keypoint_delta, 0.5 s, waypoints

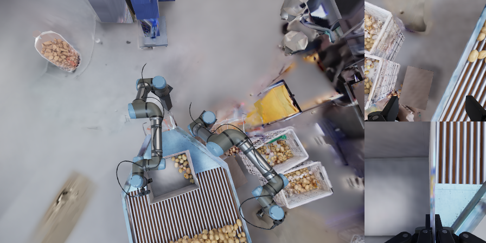R -286 1469 -255, 0 97 -23, -96 -7 -28, 6. L 583 1378 -406, 18 96 -21, -74 -1 -67, 88. Camera 1761, 0 99 16, 100 0 0

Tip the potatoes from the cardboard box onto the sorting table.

R494507498497499501510501504 L500500500500500500500500500
